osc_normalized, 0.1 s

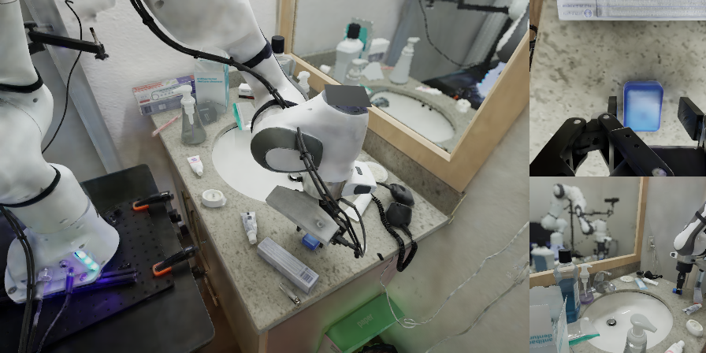R 459 -244 23, 0 0 -100, -30 95 0, 60. Camera 164 -511 570, 38 61 -69, 87 -50 3

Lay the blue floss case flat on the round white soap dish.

[0.001, 0.002, -0.001, 0.000, 0.000, 0.000, -0.36]
